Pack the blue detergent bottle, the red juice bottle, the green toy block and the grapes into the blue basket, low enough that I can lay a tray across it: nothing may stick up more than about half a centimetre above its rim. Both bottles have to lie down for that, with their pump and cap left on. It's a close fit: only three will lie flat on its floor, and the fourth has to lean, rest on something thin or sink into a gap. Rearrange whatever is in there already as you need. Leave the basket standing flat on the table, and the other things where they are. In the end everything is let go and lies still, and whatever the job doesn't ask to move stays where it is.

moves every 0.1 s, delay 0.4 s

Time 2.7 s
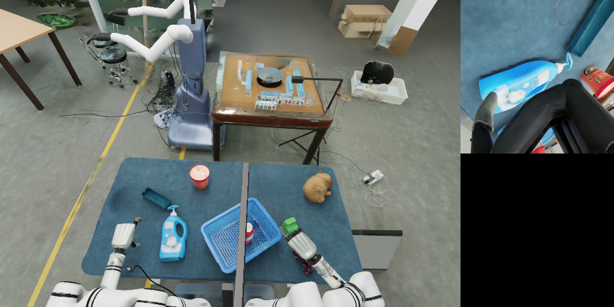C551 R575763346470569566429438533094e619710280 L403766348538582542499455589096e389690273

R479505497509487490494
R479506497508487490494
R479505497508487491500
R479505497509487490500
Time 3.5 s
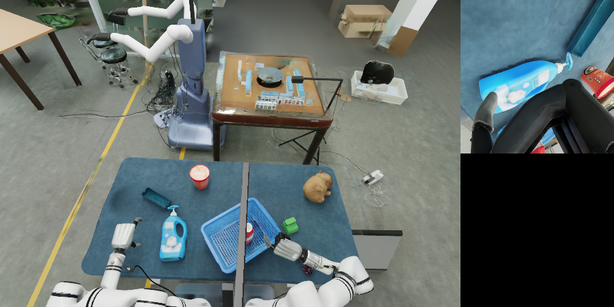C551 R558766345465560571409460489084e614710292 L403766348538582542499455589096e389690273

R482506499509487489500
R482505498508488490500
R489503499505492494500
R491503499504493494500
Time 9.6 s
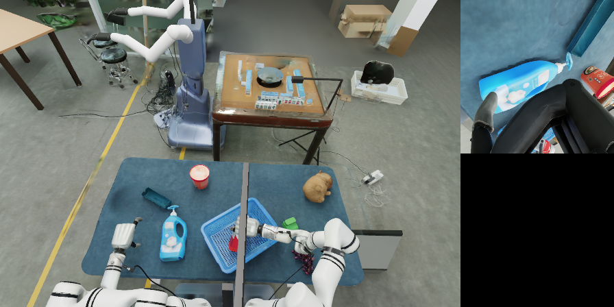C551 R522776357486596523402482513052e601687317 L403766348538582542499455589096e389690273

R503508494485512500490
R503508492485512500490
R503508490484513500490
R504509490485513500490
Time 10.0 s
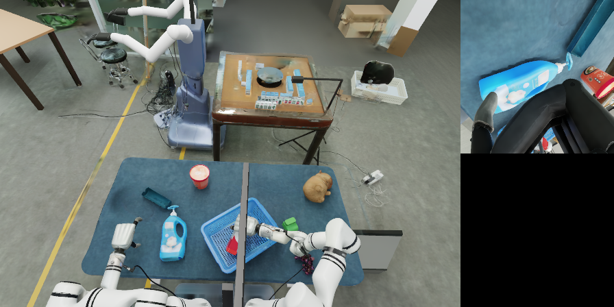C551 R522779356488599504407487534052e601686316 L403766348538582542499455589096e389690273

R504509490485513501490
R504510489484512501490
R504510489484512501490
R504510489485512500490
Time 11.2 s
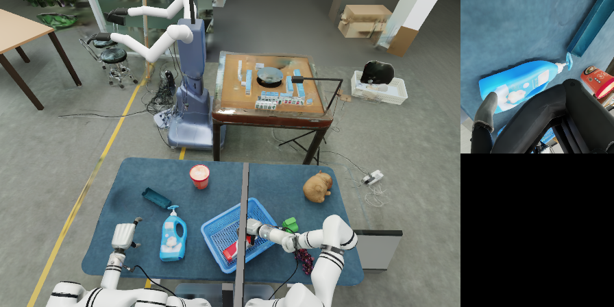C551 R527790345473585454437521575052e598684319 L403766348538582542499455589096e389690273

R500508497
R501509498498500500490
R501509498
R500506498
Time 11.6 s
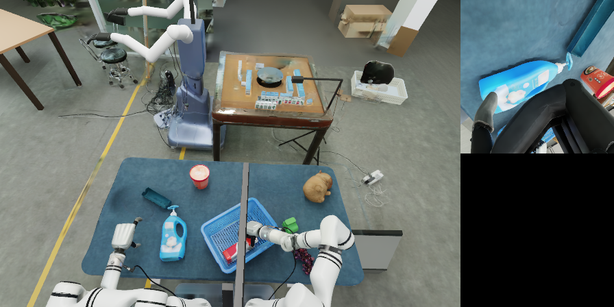C551 R527794344470581450442526577052e597686319 L403766348538582542499455589096e389690273

R499503497499500500521
R500502499499500500521
R500501499499500500518
R501502498500500500506
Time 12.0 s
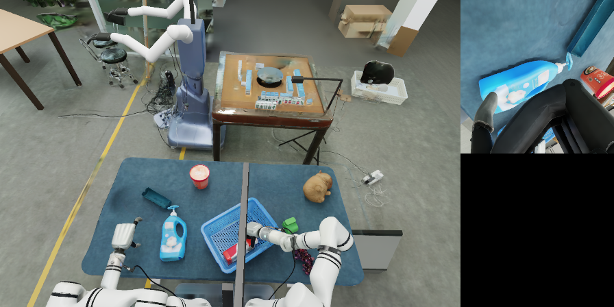C551 R528797344470580449442527577052e598689319 L403766348538582542499455589096e389690273

R501502497
R501502497
hold
hold
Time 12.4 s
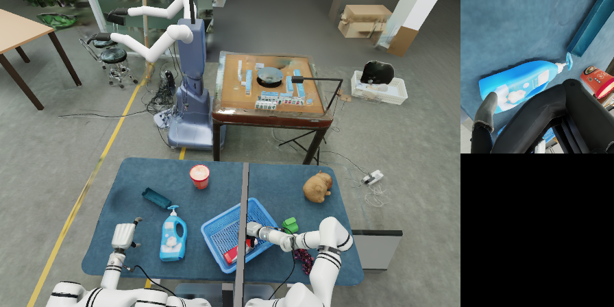C551 R527797344469580449442527577062e598690319 L403766348538582542499455589096e389690273

hold
hold
hold
R505488507501500499500
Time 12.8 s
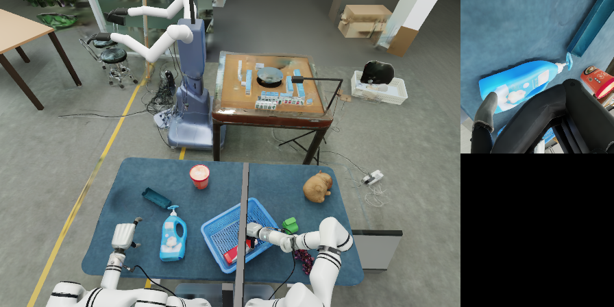C551 R528797344469580448442527577062e598689319 L403766348538582542499455589096e389690273

R510476514503501498500
R517475523506502497500
R522481524508502497500
R523485522508502496500
R524484520508503496500
R526483519509503496500
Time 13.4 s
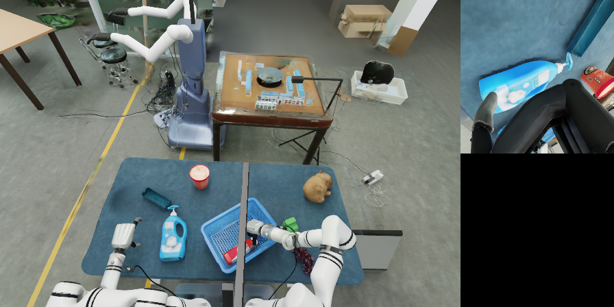C551 R530792347471582451443526578062e598684318 L403766348538582542499455589096e389690273

R526483519508503496500
R526484517507502496496
R528483517508502495500
R527483516508502495500
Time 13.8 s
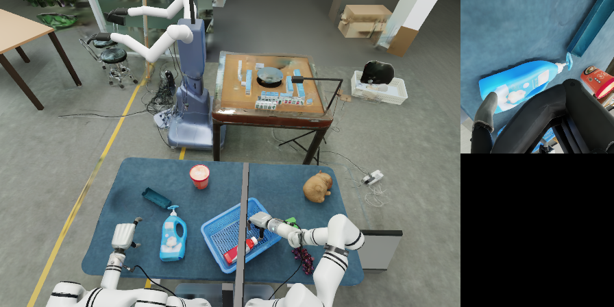C551 R540785355474588461447520582062e601677316 L403766348538582542499455589096e389690273

R528486516507503496500
R531489516507503495500
R531490515507503495500
R532496515507503495500
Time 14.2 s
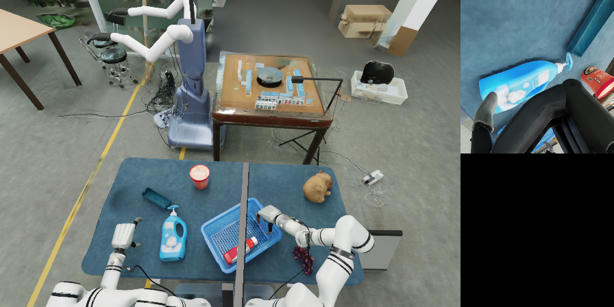C551 R551778362479594472451515586062e603671312 L403766348538582542499455589096e389690273

R534502515507502494500
R532504513506502494500
R531508511506502495500
R529510510506502495500
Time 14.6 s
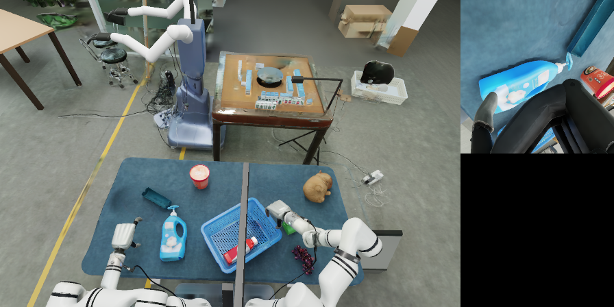C551 R563774368485597482455510589062e606667309 L403766348538582542499455589096e389690273

R526511508505502495500
R517507506504502497500
R515506504503502498500
R513505504502501498500
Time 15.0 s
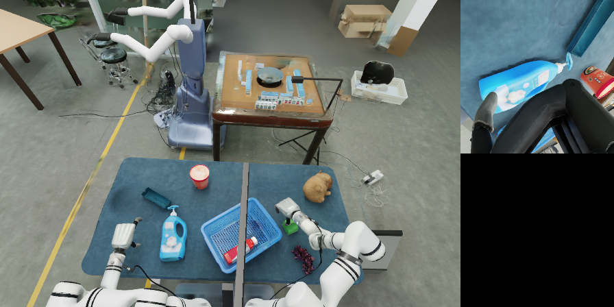C551 R576777373492599491458505591062e609670307 L403766348538582542499455589096e389690273

R512505504502501498500
R508504503
R507504502501500499500
R507503502502500499500
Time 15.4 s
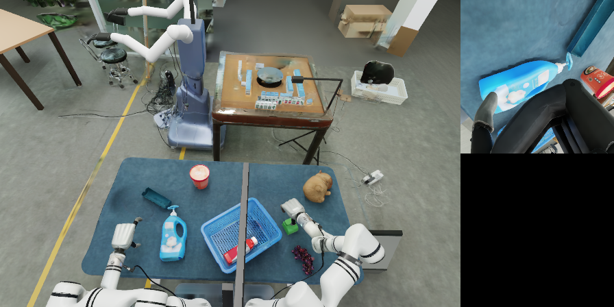C551 R584780375497600496460502592062e610674306 L403766348538582542499455589096e389690273

R507503502
R507503502501501499500
R506502502
R503501501
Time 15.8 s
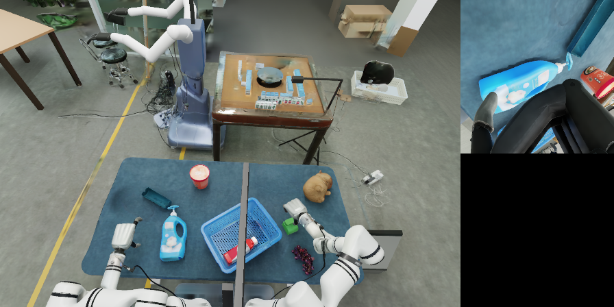C551 R587781376498600498461501592062e611676306 L403766348538582542499455589096e389690273

hold
hold
hold
R500512499
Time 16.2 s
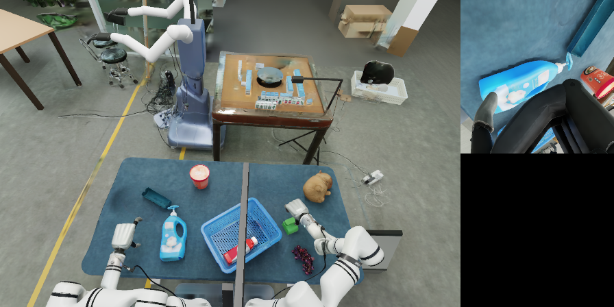C551 R589782376499600499462500592062e611678306 L403766348538582542499455589096e389690273

R500524499
R499529497
R500526499
R500520499
R499515499
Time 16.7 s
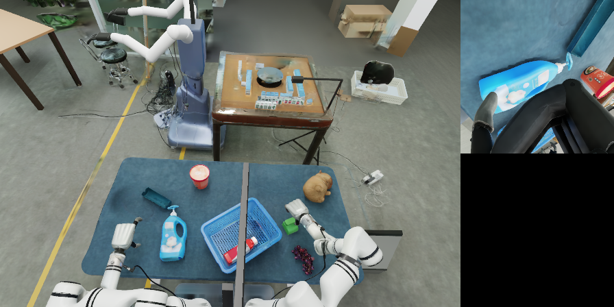C551 R590785376499600500462500592062e611681306 L403766348538582542499455589096e389690273

R499507500501500499460
R500502500501500499460
R500500500500501500464
R500500499500500500482
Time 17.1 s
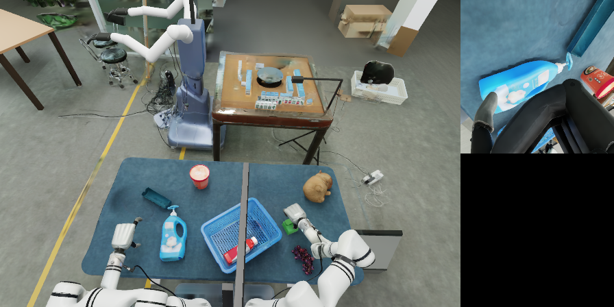C551 R590795376500600499462501592062e611689307 L403766348538582542499455589096e389690273

R499500499500500501493
R499500500500500501493
R500500500500500500493
R500494500
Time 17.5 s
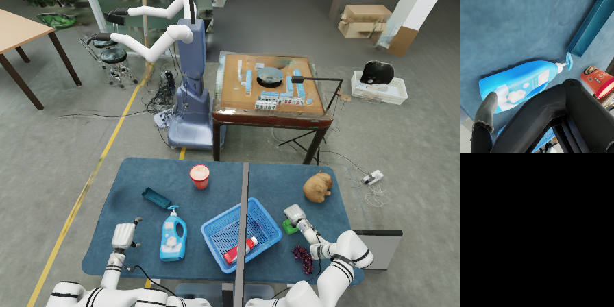C551 R590796376501600500462500592011e610691307 L403766348538582542499455589096e389690273

R500488500
R501474502
R500463502
R500474503
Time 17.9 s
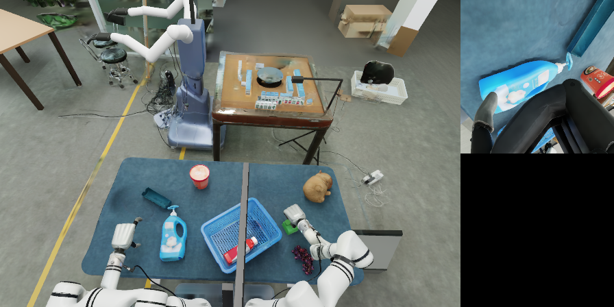C551 R589796375500600500462500592011e611690307 L403766348538582542499455589096e389690273

R501491502
hold
hold
hold
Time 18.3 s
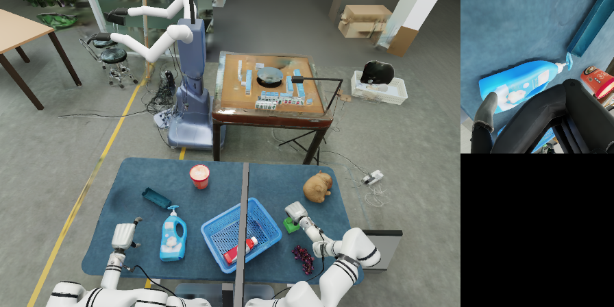C551 R589786375500600500462500592011e611682306 L403766348538582542499455589096e389690273

R491484503502499501493
R482468506503498501493
R473457509505498502493
R469455507506498503493
R461461501505498504493
R456467497505498504493
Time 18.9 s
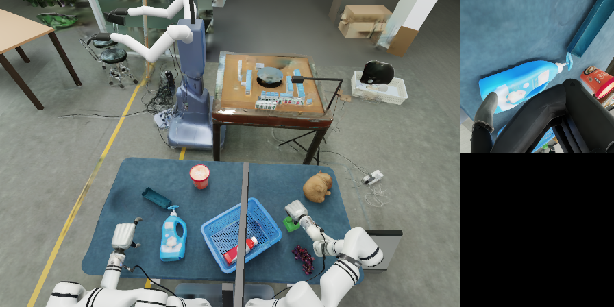C551 R587782375500600501461499592011e611678306 L403766348538582542499455589096e389690273

R457480494504498504493
R463489494503499504493
R464494493502499504493
R463501495503498504493
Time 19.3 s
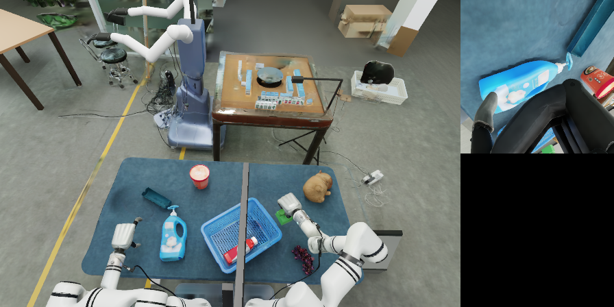C551 R573766377496600508458492590011e609669306 L403766348538582542499455589096e389690273

R464507498504498504493
R464511498503498504493
R469517504504498503493
R475523509504497502493
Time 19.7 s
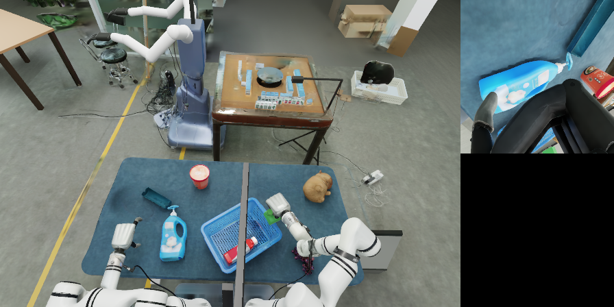C551 R558762375492599512456486589011e605670310 L403766348538582542499455589096e389690273

R478527510504497502493
R483529511503498502493
R486530512502498501493
R489528511502498500493
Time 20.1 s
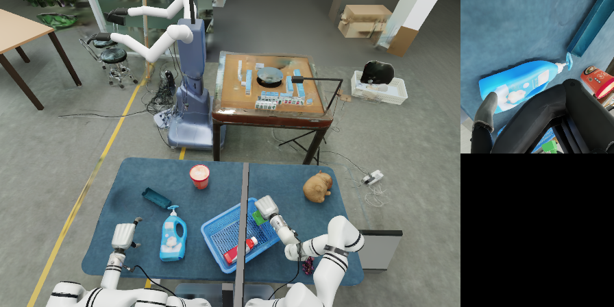C551 R545768376488598517454479586011e601682316 L403766348538582542499455589096e389690273

R493516505
R495514503501499501493
R496515505
R496516503
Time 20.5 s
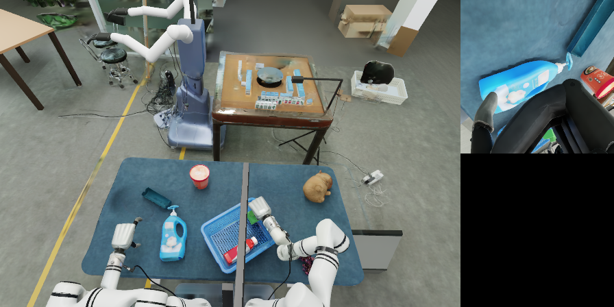C551 R539779381485597521452475584011e596695319 L403766348538582542499455589096e389690273

R497512503501499500493
R498509502
R499508500
R499507500
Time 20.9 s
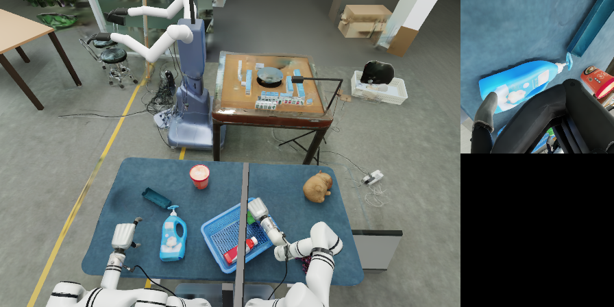C551 R537785383484596522451473583011e594702319 L403766348538582542499455589096e389690273

R499508500
R499508500
R499508500
R499505501
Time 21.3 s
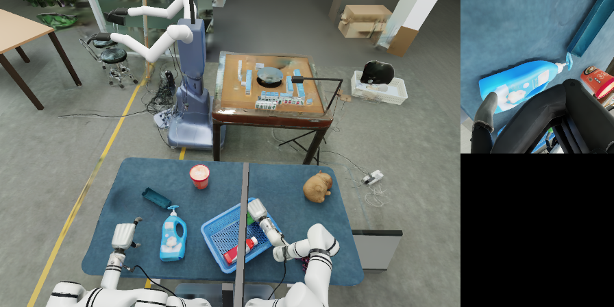C551 R537789384484596523450472582011e592705319 L403766348538582542499455589096e389690273

R499502500500499500535
R500500500500499500535
R500500500500500500524
R501500501500500500506
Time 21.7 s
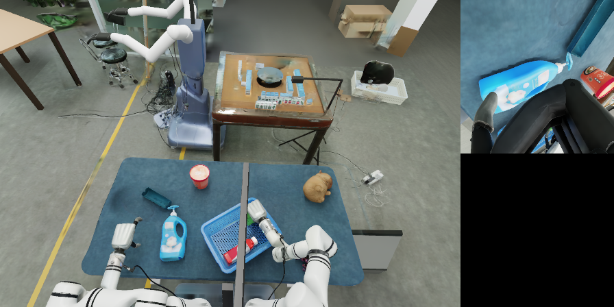C551 R536792384484596523450473582011e591708318 L403766348538582542499455589096e389690273

hold
hold
hold
hold
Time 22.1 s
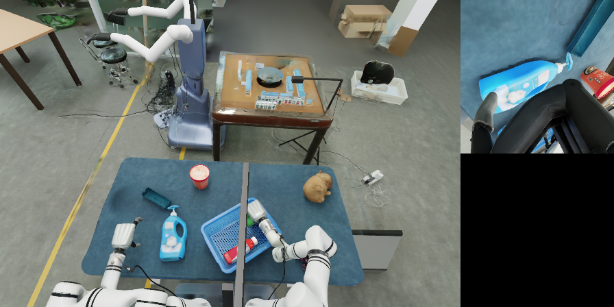C551 R536792384484596522450473582035e591708318 L403766348538582542499455589096e389690273

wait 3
R500492500
R500484500
R509474492499506500500
R519469484497511501500
R524476481495516502500
R526484482495519501500
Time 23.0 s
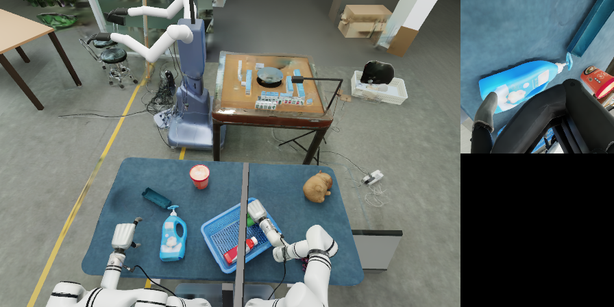C551 R536790384484596522449473582035e592706318 L403766348538582542499455589096e389690273

R525490481494519502500
R526490482494519502500
R527492483493519501511
R527493483493519501511
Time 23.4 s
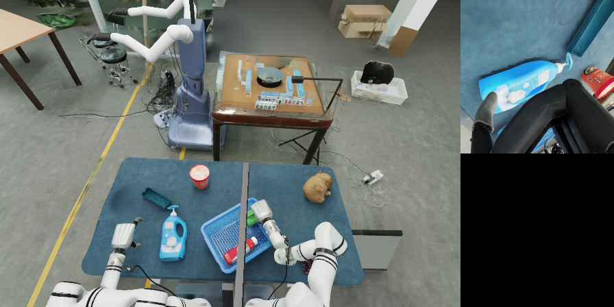C551 R544780377488597520463477590035e597699318 L403766348538582542499455589096e389690273

R529494484493519500516
R529496484493519500512
R529497484494519501516
R530499484494519501513
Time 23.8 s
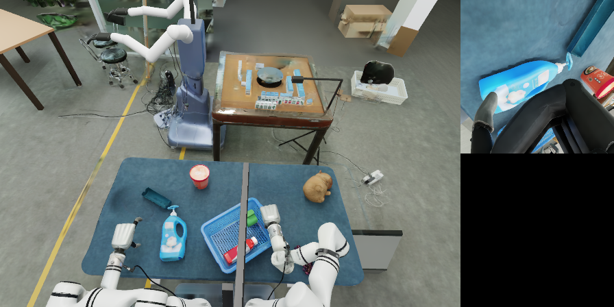C551 R554777369490599514489485598040e598699317 L403766348538582542499455589096e389690273

R530502483493519501518
R530503483493519502514
R531504482494519502517
R531506482494519501512
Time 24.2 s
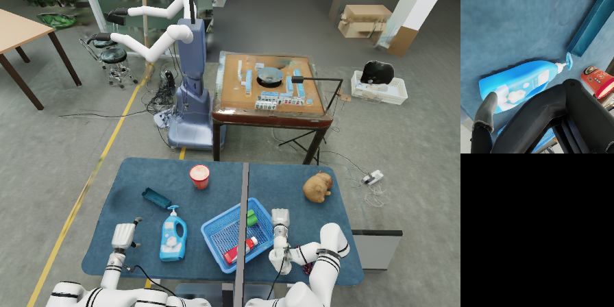C551 R566775363493599507516494599057e599699316 L403766348538582542499455589096e389690273

R530509481494519501508
R530510481495519502500
R518507487497511502500
R517507487497511501500
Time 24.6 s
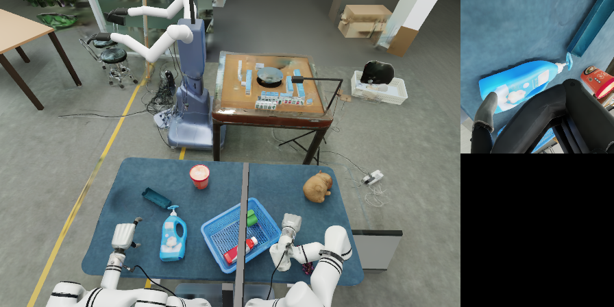C551 R578777356491600501542503591075e602699314 L403766348538582542499455589096e389690273

R522510484496516502500
R517508487496511501500
R516508486496511501500
R520509484496515502500
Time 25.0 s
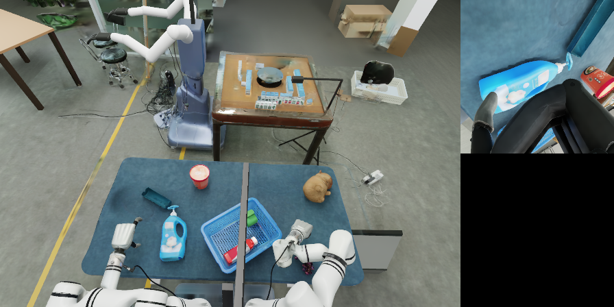C551 R588780349489599497560509579077e605701311 L403766348538582542499455589096e389690273

R516507486497512501500
R513506489497509501500e503497498
R513506489497510501500e503496498
R514506488497510501500
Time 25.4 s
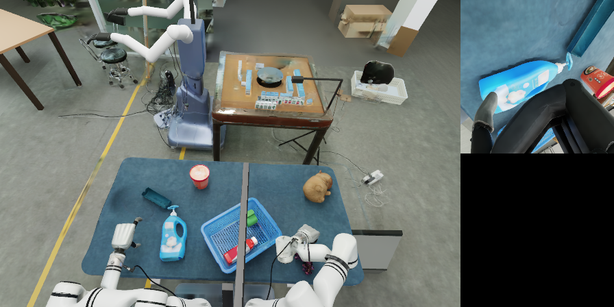C551 R595783344486599494573514567077e607702308 L403766348538582542499455589096e389690273

R509505491498508501500
R508504493498506501500
R507503494498505501500
R506503495498505501500
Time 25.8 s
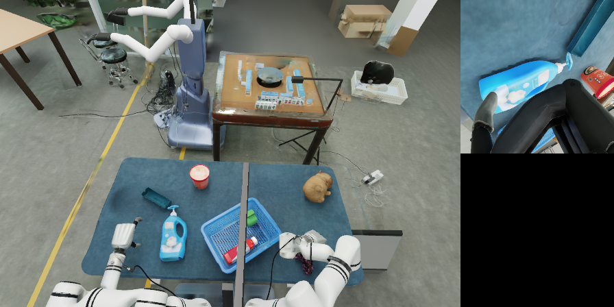C551 R601786339483598493582518554077e608702306 L403766348538582542499455589096e389690273

R505502496499504500500
R504502495499504500500
R505503494499504501500
R504503495499504501500
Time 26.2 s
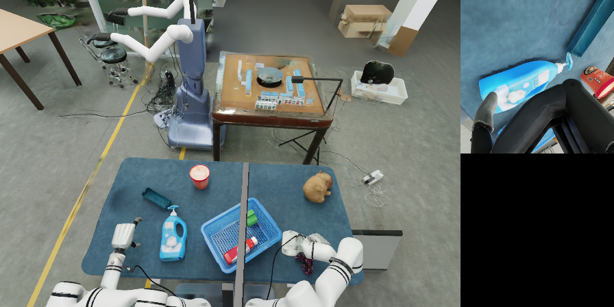C551 R605787336482598492586520547077e610702305 L403766348538582542499455589096e389690273

R502502497e500497502
R500500499
hold
hold
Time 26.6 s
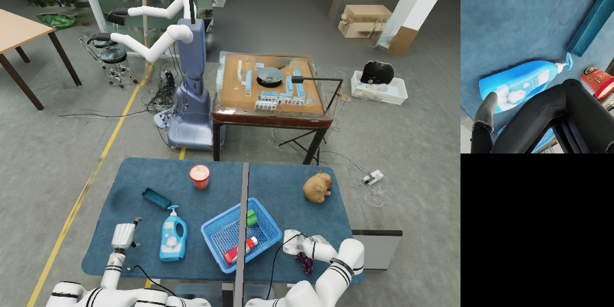C551 R607789334481598492589521541077e610702304 L403766348538582542499455589096e389690273

hold
hold
R497512499
R494524497
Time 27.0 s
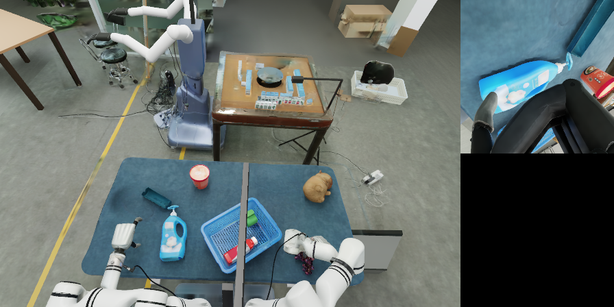C551 R608789334481598492589521540077e610702304 L403766348538582542499455589096e389690273

R493528496
R495526496
R496520497
R496516497
R498509499500500500460
R500503499499500500460
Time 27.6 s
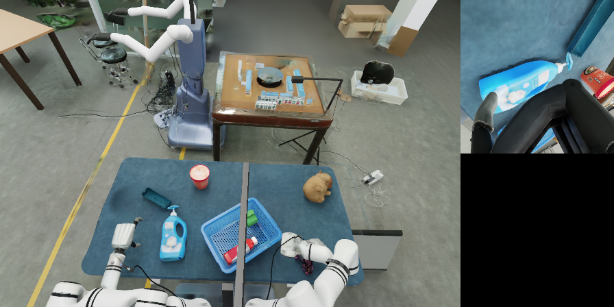C551 R606797333480598492589521540077e608707305 L403766348538582542499455589096e389690273

R501500500500500500460
R500500500500500500463
R500500501500500500469
R500500500500500500469
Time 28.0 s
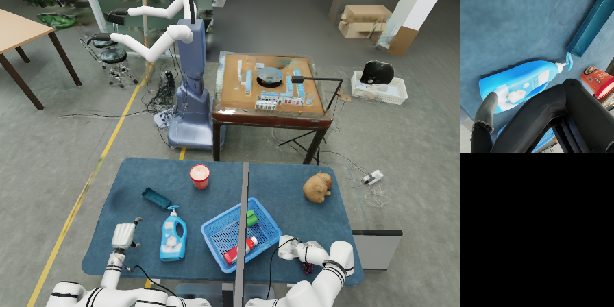C551 R604802332480598491589521540050e606711304 L403766348538582542499455589096e389690273

R500500500500500500469
R500494500
R500488500
R501475500
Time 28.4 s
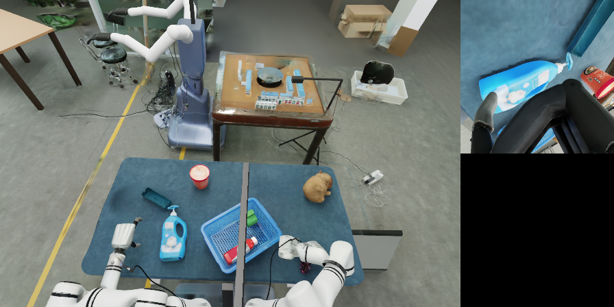C551 R605802332480598491589522540035e606711305 L403766348538582542499455589096e389690273

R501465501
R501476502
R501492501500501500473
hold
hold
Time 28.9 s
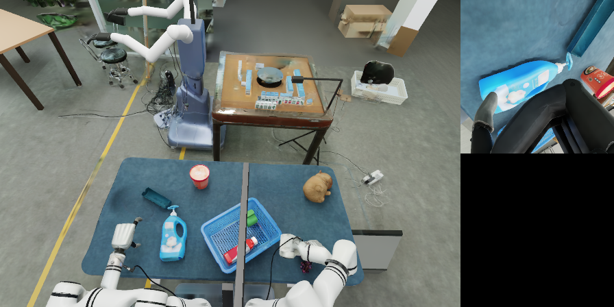C551 R604795332480598491589522540033e607708305 L403766348538582542499455589096e389690273

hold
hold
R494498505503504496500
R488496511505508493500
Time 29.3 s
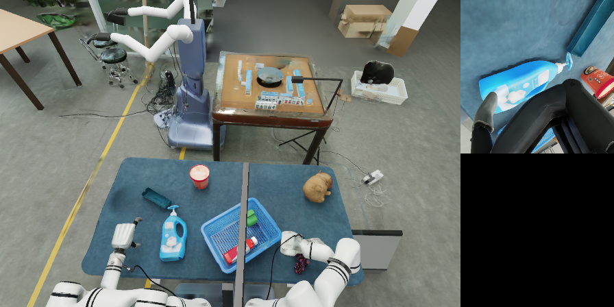C551 R604791332480598491589522539000e608705306 L403766348538582542499455589096e389690273

R486497510504506494527
R491498506503504496527
R494499504502503497540e486497513
R494499504502503497534e486494514
R494498504501503497540
R494498504501503497537
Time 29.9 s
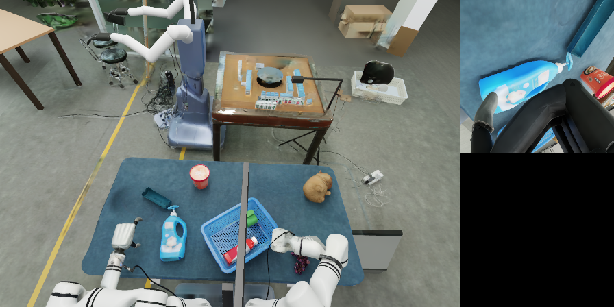C551 R601790336487599498594513532012e601709311 L403766348538582542499455589096e389690273

R494498505502503497523
R493499505502503497510e484496511
R493499504502504497500e483493512
R494499504502503497500
